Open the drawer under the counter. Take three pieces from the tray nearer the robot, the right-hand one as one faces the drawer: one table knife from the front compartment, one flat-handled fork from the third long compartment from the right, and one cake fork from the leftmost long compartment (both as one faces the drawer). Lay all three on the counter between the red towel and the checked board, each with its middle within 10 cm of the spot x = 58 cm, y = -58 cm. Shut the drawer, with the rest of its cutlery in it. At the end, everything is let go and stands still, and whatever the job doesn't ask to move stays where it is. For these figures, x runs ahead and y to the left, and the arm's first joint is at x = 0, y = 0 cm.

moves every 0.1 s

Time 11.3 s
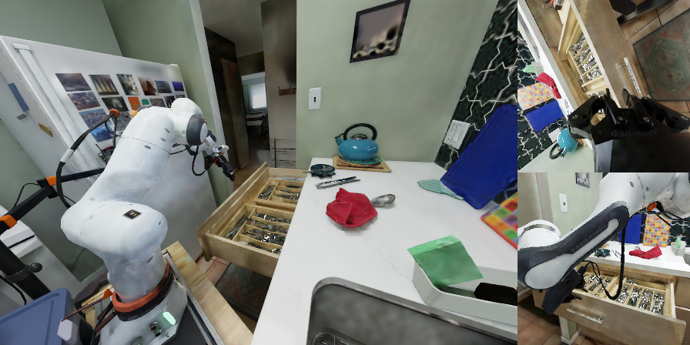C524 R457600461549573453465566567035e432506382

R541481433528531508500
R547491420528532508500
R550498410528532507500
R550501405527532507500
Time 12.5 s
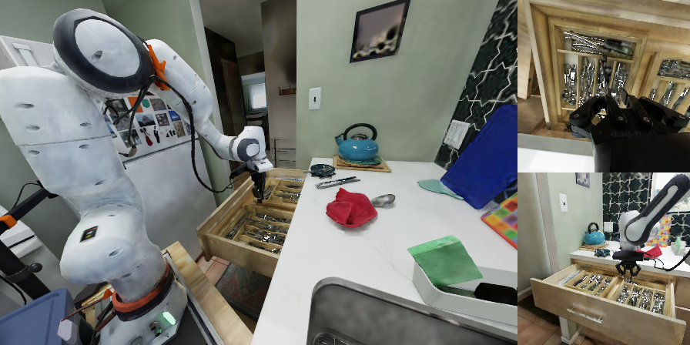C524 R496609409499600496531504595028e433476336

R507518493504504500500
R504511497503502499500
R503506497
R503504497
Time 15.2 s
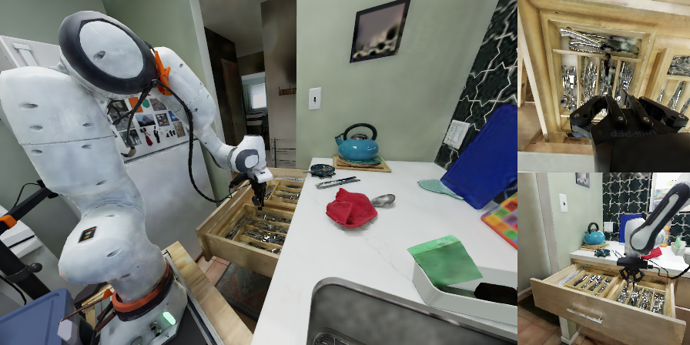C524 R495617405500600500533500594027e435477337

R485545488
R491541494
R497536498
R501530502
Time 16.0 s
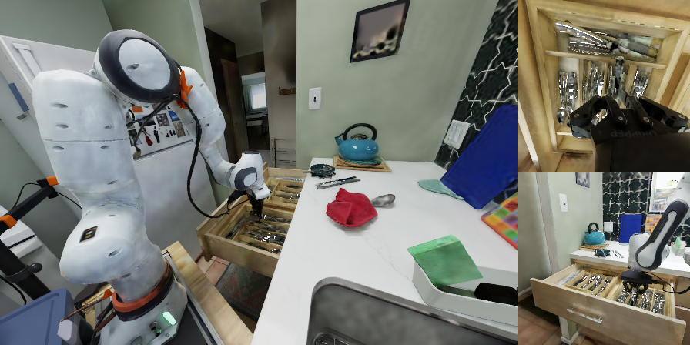C524 R491632401499600500532500595027e443480342

R502521506
R503517506
R503513506
R503509507
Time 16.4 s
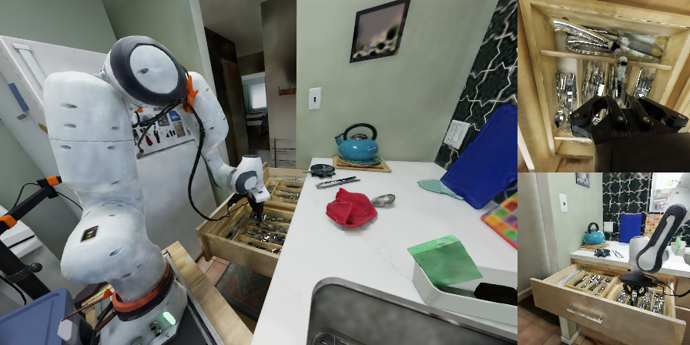C524 R491635401499600500533500595027e445481343

R504507507
R504507507499500499473
R504507507499500499473
R503507507500500500476
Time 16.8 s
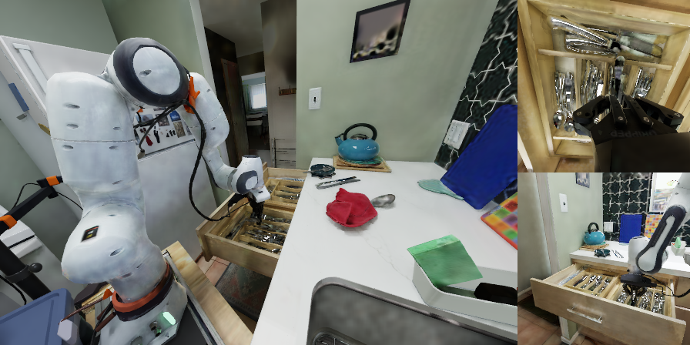C524 R492636401500600500532500595012e445482344

R502506505500501500485
R501505503500501500491
R500504501500500501491
R499504501500500501491
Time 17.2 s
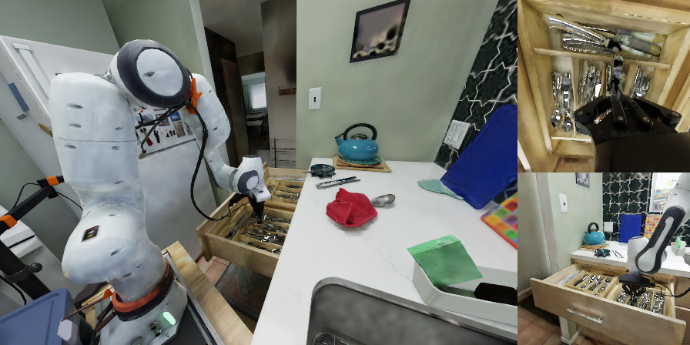C524 R492636402500600500533500595009e446482344

R499504500
R499504500
R499504500
R499504500
R499500500
R499495500
R499484500
R498474500
R498460499
R496447497
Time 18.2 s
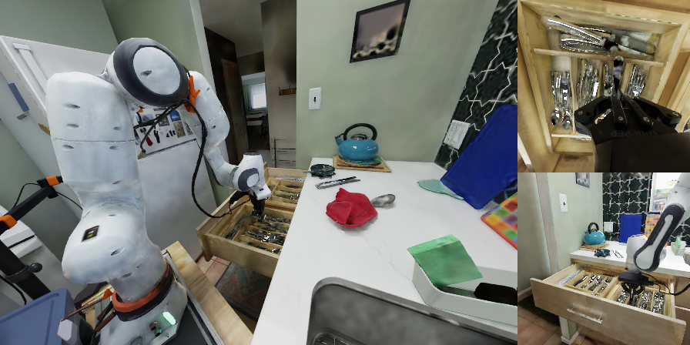C524 R493632404500600500534500594009e444481343

R495448495
R494454493
R493468491
R492480490
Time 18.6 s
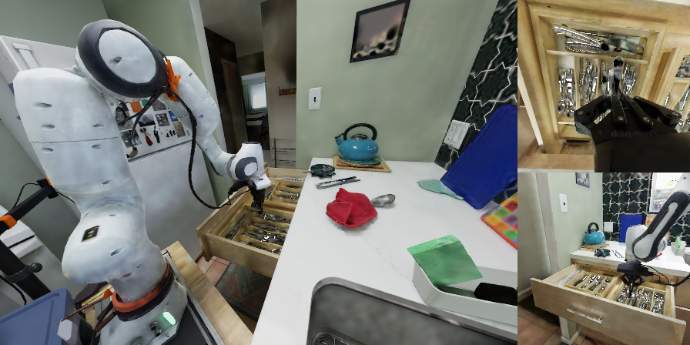C524 R494622405502600500534499594009e438478339

R491488490
R491491490
R492492492
R494492494
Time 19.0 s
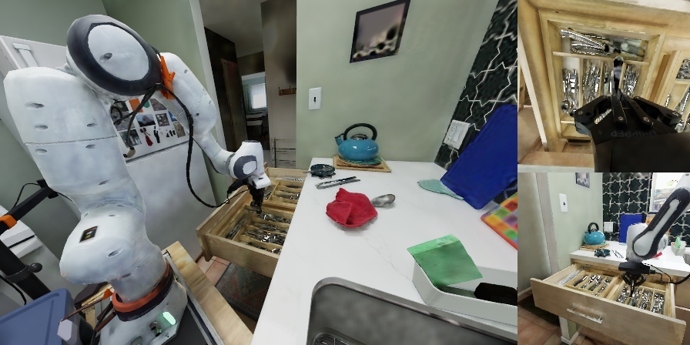C524 R493621403499600500533500594009e436477338

R496495496
R498497498
hold
hold
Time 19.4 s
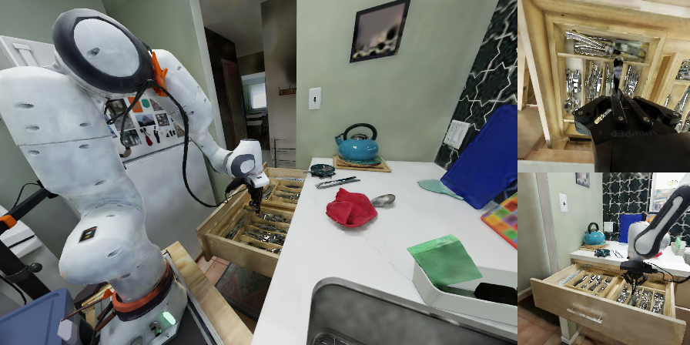C524 R492619402500600500532500595009e433476336

R501502502
R502502502
R502502502
R502502502
R501502502
R501502502
R501502502
R501502502
R501502502
R502501502
R502500503
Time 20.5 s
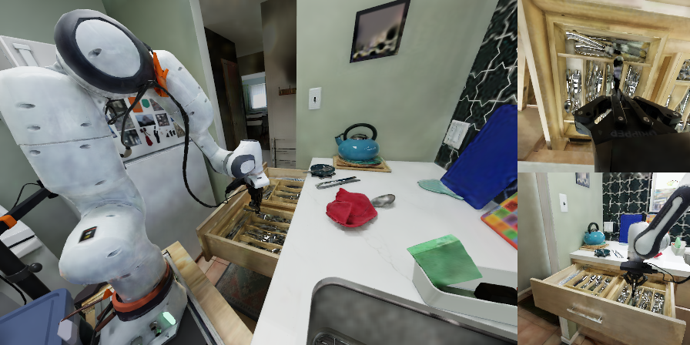C524 R491620402499600500533501595009e434476336

R502500503
R502500502
hold
hold
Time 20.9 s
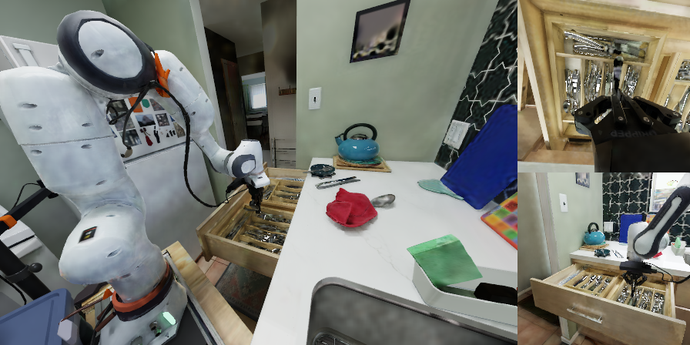C524 R492619403499600500533500595009e434476337

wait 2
R500494499
R500488499
R500471499
R499455498
R500431495
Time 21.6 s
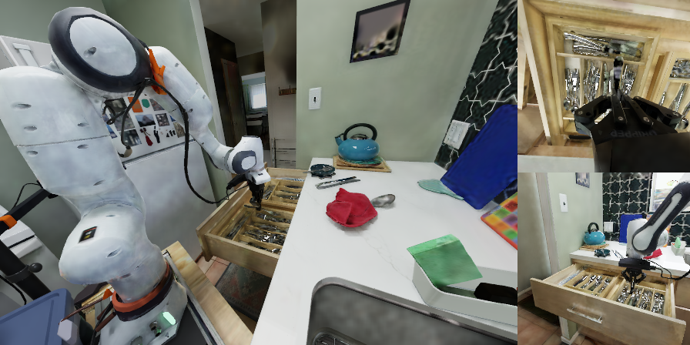C524 R493614404499600500533500594009e431475335

R502414492
R509404486500500498491
R515401481
R527408473
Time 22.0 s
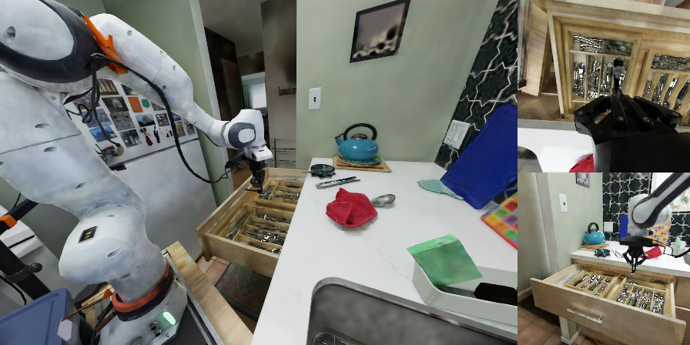C524 R498588402501600500534500594009e419473326

R538417468
R552433462500501500491
R562447459499501499491
R571464456
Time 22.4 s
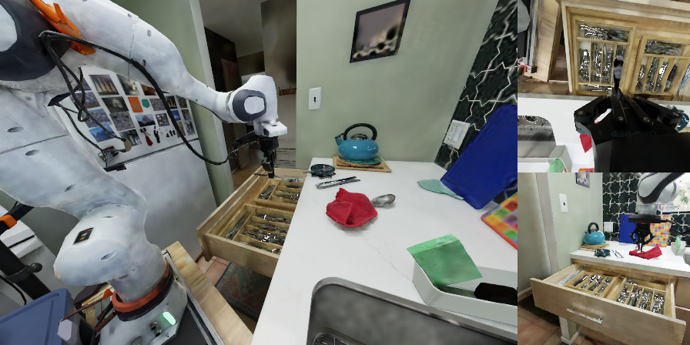C524 R513567392503600502535497593009e416472322

R576477454498500499491
R581489454497500499491
R583497454497500500491
R585501454497500500491
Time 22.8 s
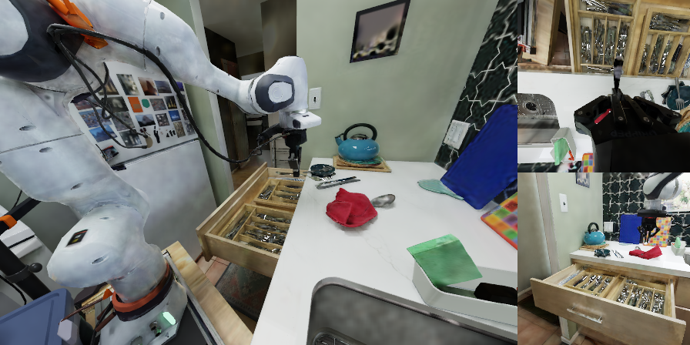C524 R536562377506600503537495593009e426473324

R586501455497500500491
R586501455497500500491
R587500456497500499491
R587499456497500500491
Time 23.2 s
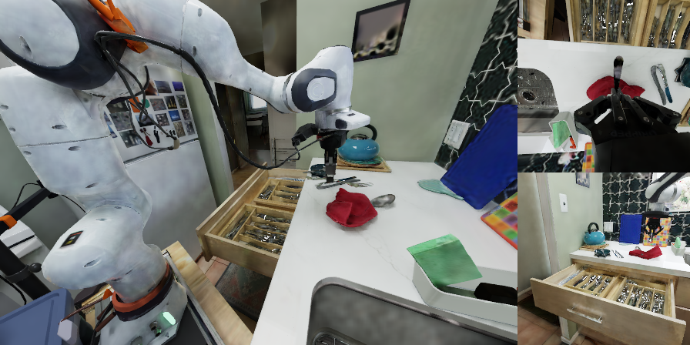C524 R561563363508600503538495592009e442477327

R587499457497500500491
R587499458
R588499459499500500491
R589502460
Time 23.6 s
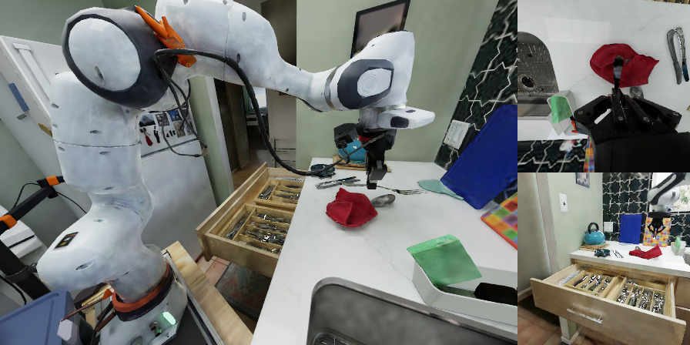C524 R585563349509600501539496592009e460486328

R589504461500500500491
R579520467
R570534473500500499491
R550551485
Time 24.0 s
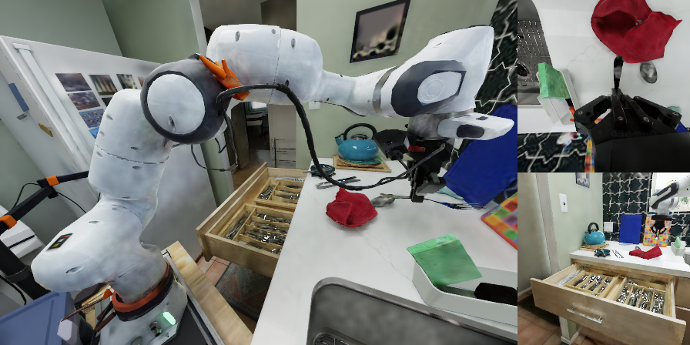C524 R605570337510600500541496591009e478500327

R533560493
R520558500
R513552502
R508537503
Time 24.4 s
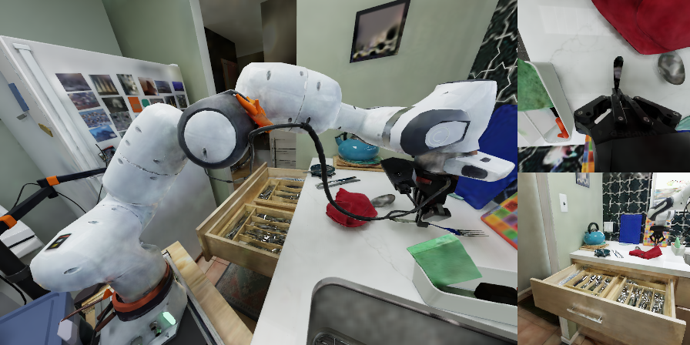C524 R611589335509600500541496591009e486510327

R504526503
R501516503
R499510503
R499505503
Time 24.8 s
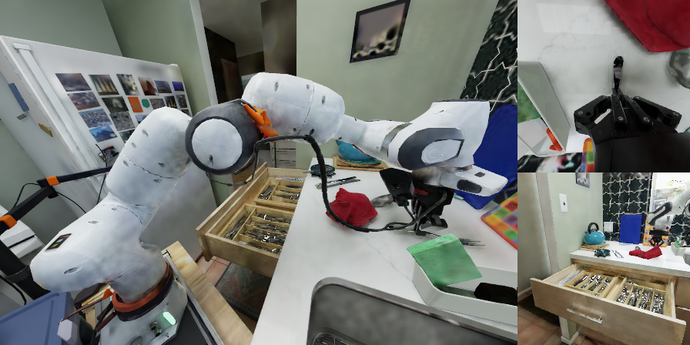C524 R612596335509600500541496591009e487513327

R498502503
R498500503
R498500503
R498500503501499499515
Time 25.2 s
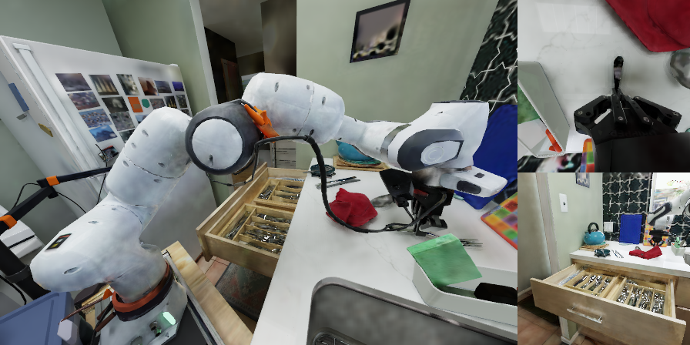C524 R613596335510600500541496591009e487513327

R498500503501499499515
R497499503501499500515
R497498502500499500506
R497496501
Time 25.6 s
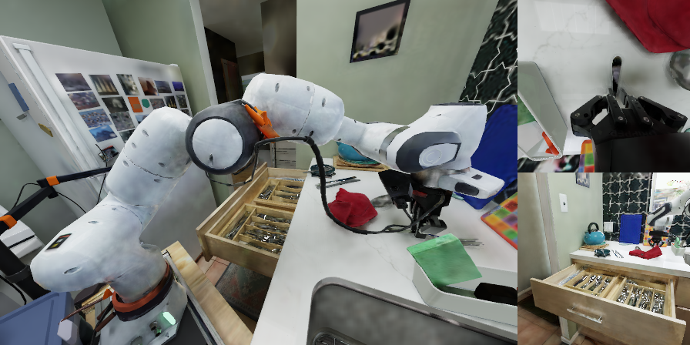C524 R613597336510599501540495592024e487513328

R497496500
R498496499
R498498498
R499499498
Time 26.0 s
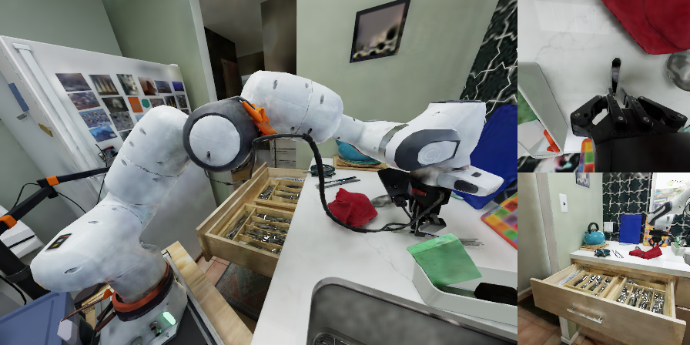C524 R612596336510599501539495592024e486512328

hold
hold
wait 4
R501495500
R501489500
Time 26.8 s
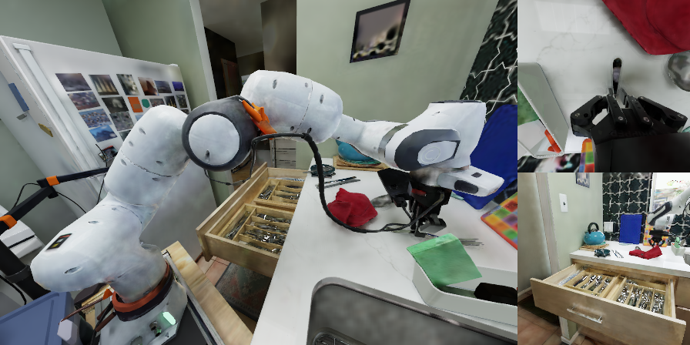C524 R612595336510599501539495592024e486511328

R501472500
R501456500
R496435503
R492420506
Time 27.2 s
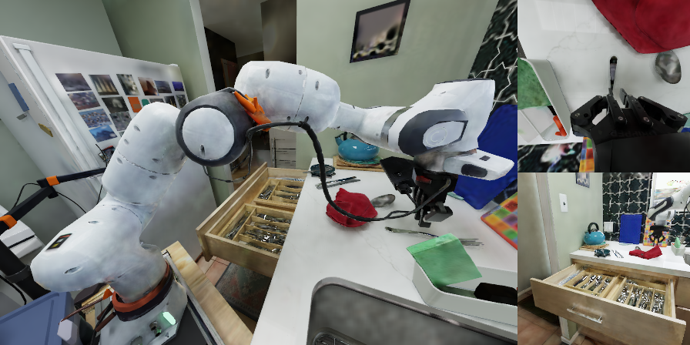C524 R612584336511599501539495592024e484508328

R472427520
R455441534500501503500
R437466546499502504500
R423486553498503505500
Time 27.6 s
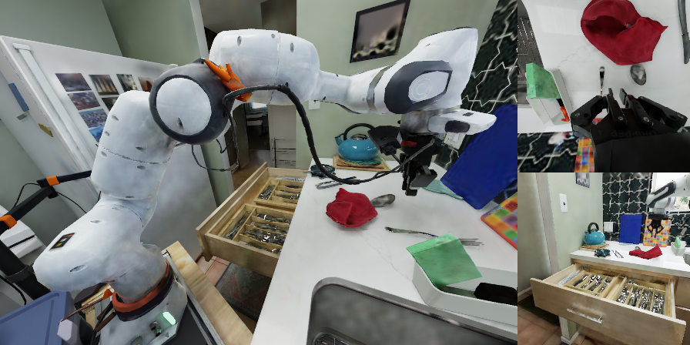C524 R602565348511599503538493592024e475498330

R415498553498503505500
R413503550497503503500
R414503548497503502500
R414502548497503501500
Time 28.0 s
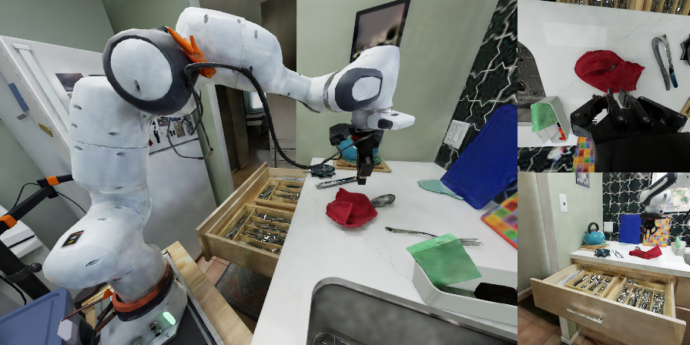C524 R583565364506600502538496592024e462487333

R415500549498502501500
R417499549
R419500549498502500500
R422502549498503499500
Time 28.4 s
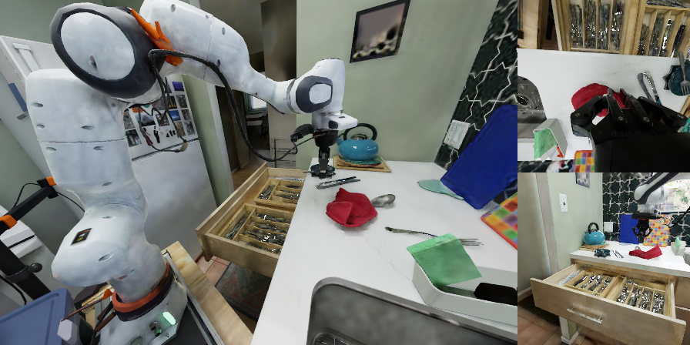C524 R555566383502600502538497592024e446479333

R425509549497503499500
R428516548497503499500
R433530545497503499500
R438541543498503499500
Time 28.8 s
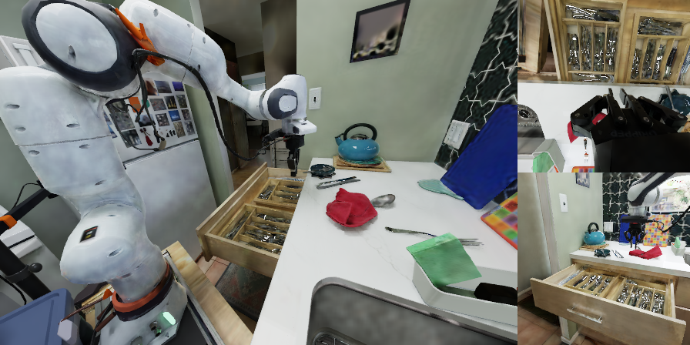C524 R535570398500600502539498592024e437476332

R449556536498502499500
R458567531498502499500
R471578522498502499500
R482585518498503499500
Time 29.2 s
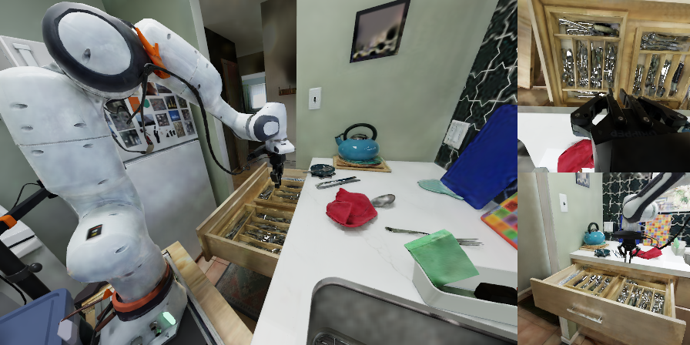C524 R517591408499600501539500592024e436477336

R493590513499503498500
R501592510
R505583509499502499500
R507572508
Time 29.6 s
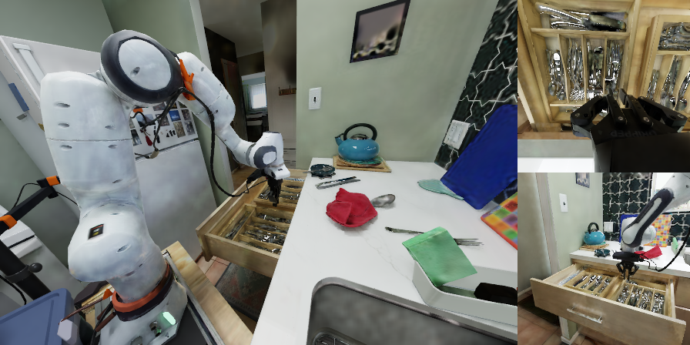C524 R514615409499600501540500592024e444481342

R508552509
R509536510
R509519510
R510508510
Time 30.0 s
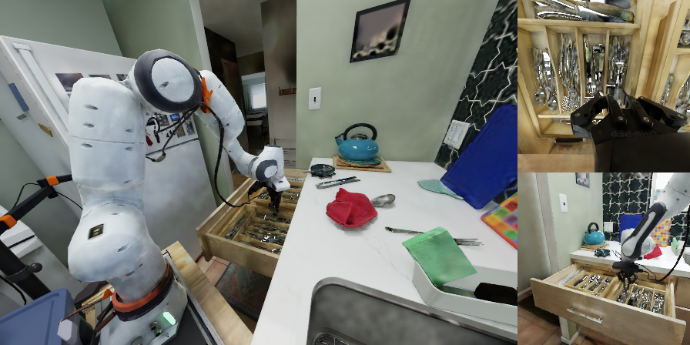C524 R514629409498600500540500592024e451486348

R510502510
R510500510
R510500510
R508501509
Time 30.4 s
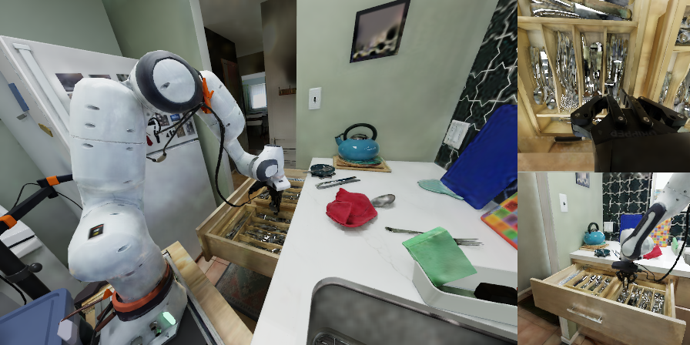C524 R515628410500600500541500591024e451486348

R505503507
R502503504
R501502501
hold
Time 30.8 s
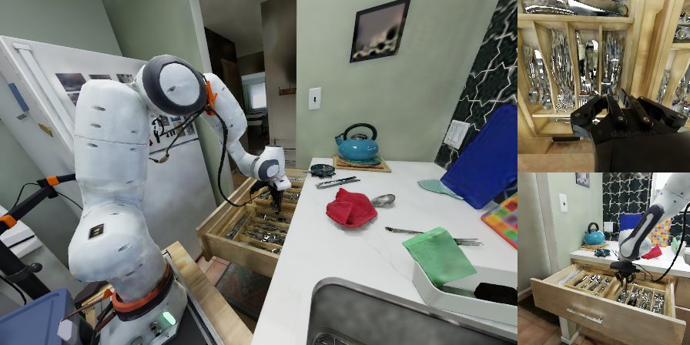C524 R517630411500600500541500591024e453487349

R499499499
R498498498
R498498498
R498498498
R498498498
R498498498
R498498499
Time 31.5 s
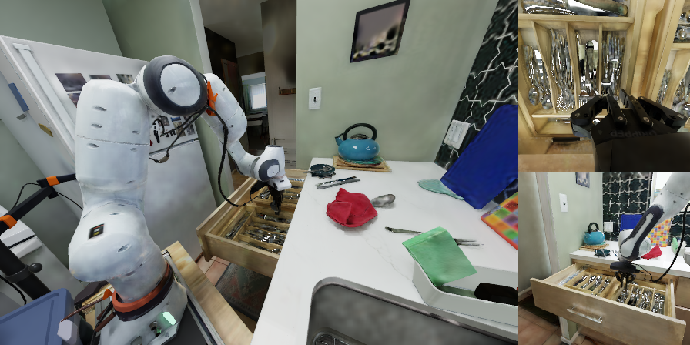C524 R517630411500600500541500591024e453488349

R499498499
R499498499
R500498499
R500498499
R500498499
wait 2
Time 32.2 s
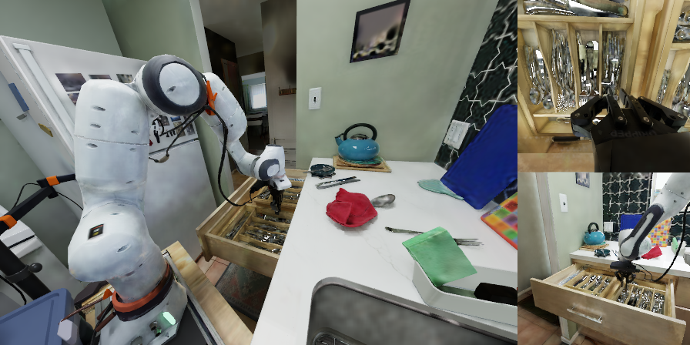C524 R517629411500600500541500591024e453487349

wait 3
R498505499
R497510498
R497513498
R498516499500499500500
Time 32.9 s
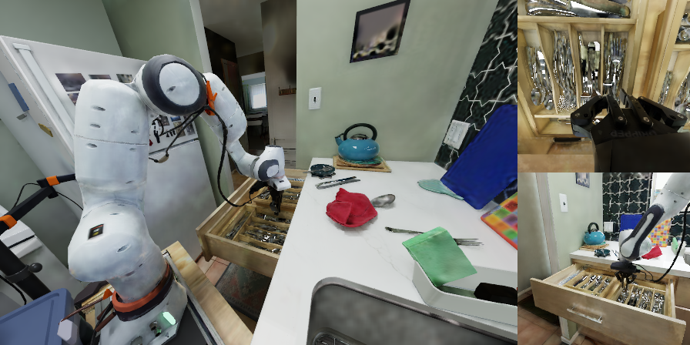C524 R515630410499600499541501591024e453487349

R500518501
R502520502
R503521504
R504521504
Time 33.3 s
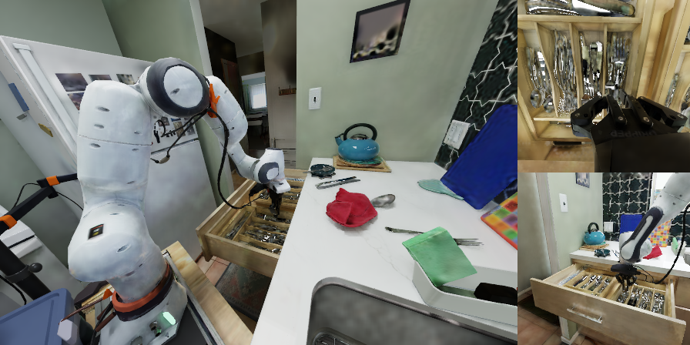C524 R515633410498600498541502591024e454488350

R505521505
R505521505
R506520505
R506520505
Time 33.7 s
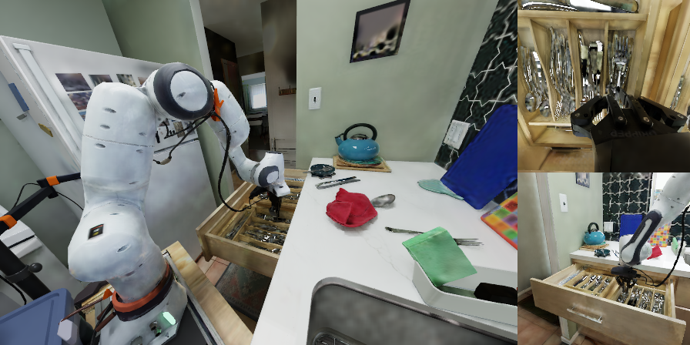C524 R514637410498600498541502591024e455490351

R506516505
R507513505
R507510505
R507509505
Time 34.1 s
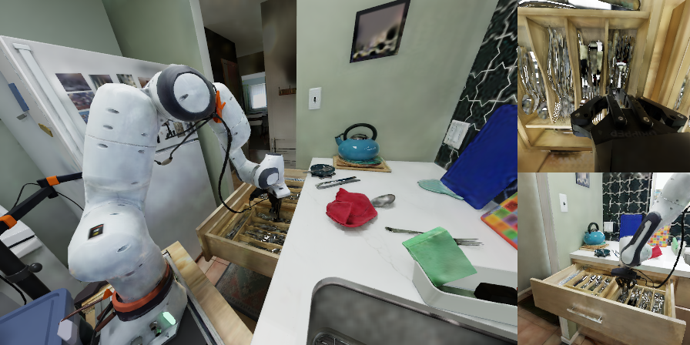C524 R514638410498600499541502591024e456491352

R507509505
R507509505
R506508504
R505507503
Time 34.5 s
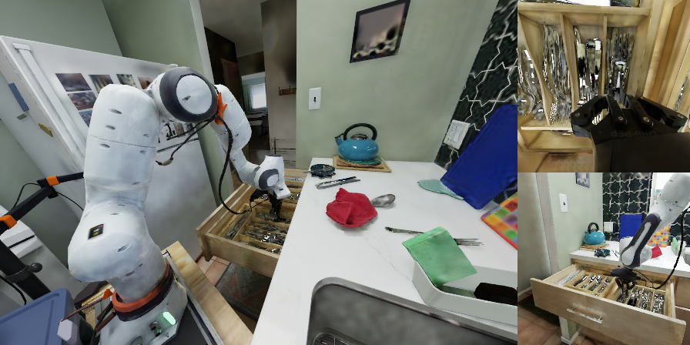C524 R515640410499600500540501591024e457492353

R504504502
R503500502
hold
hold
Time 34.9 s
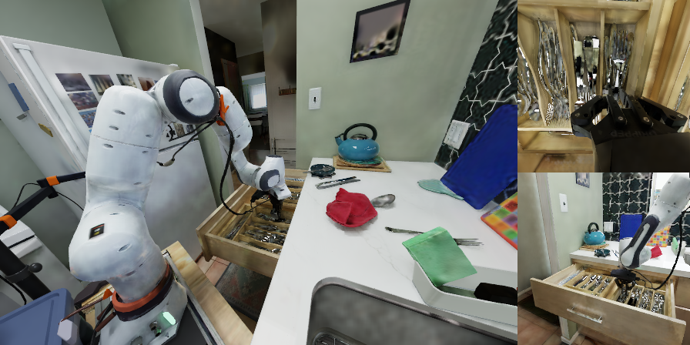C524 R516641411500600500540500592024e458493353

hold
R499499500500500500476
R499498500500500500476
R499493500500500500479
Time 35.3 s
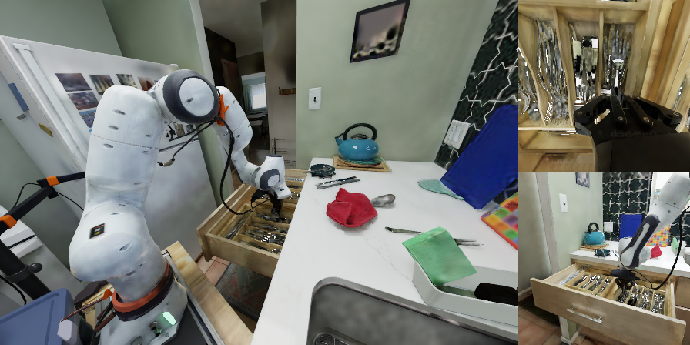C524 R516640411500600500540500592011e457492353

R498490498500500500489
R498479498500500500489
R498468498499500500489
R497455497
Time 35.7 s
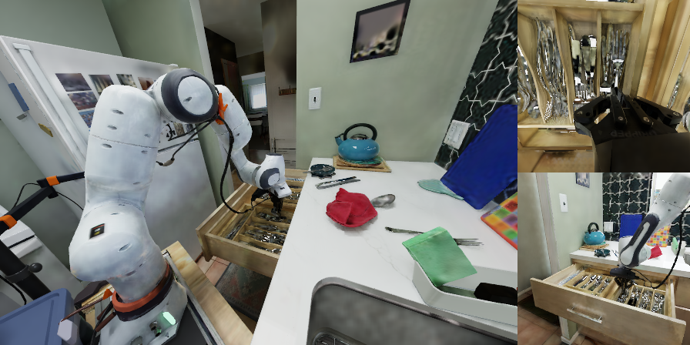C524 R517638412501600501540499592011e456491353

R495445495
R493449494
R491457493
R489472493
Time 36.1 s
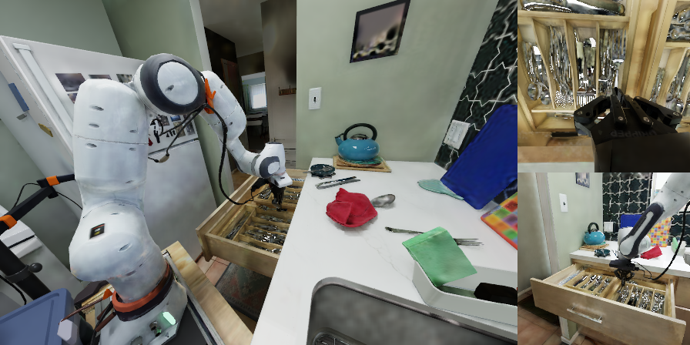C524 R519626413502600500540499592011e452487349

R488483492
R488491492
R488493492499501503490
R488493492
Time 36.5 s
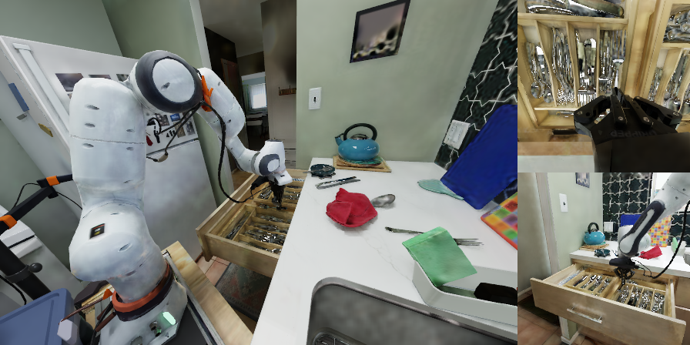C524 R518624413502600500540500592011e450486348

R488493493
R490493494
R492493496
R494495498
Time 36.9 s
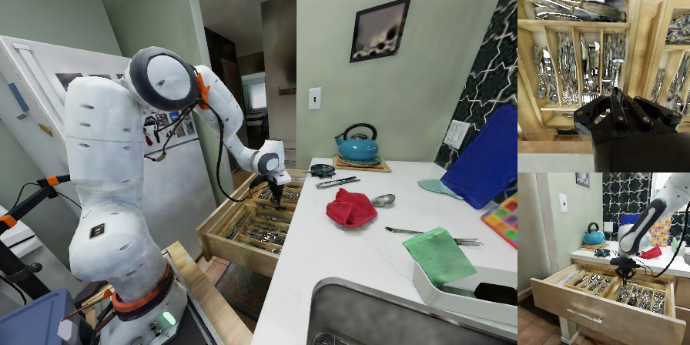C524 R516623411500600499541501591011e449485347

R496497500
R498500501
R499502501
R501502501
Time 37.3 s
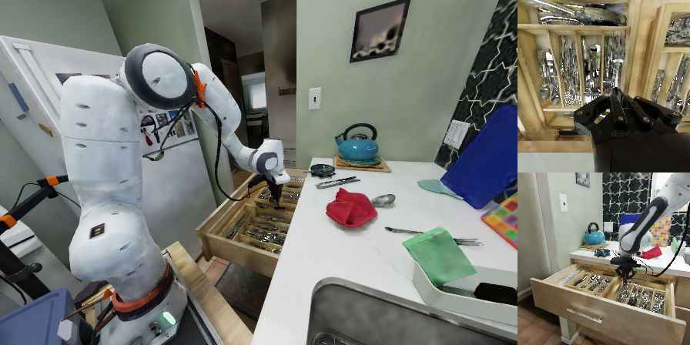C524 R515622411500600499541501591011e448484346

R502502501
R502502501
R502502501
R502502501
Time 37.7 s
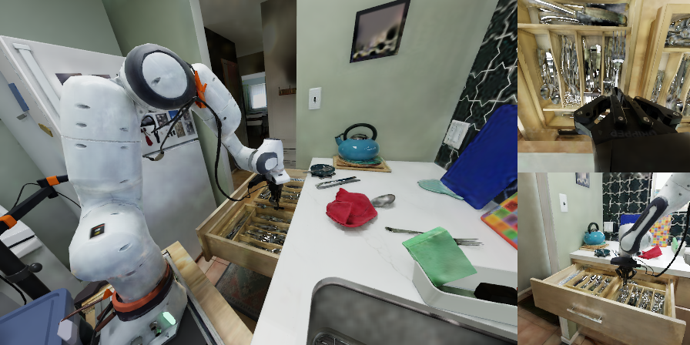C524 R515622411500600499541501591011e448484346

R502502501
R503502501
R502502501
R502502502
R502502502
R502501502
R502501502
